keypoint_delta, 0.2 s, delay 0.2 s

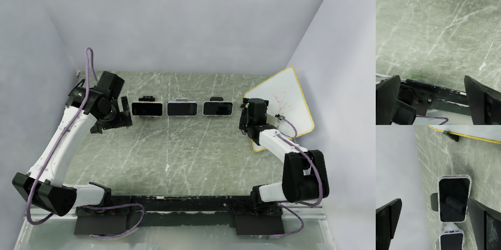R 301 822 598, 26 55 79, -1 83 -56, 87. L -229 711 421, -12 90 41, 96 0 27, 87. Camera 965, 4 85 52, 100 -5 0

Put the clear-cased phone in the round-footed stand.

R504495490493503503498507492 L500500500504500501496500499
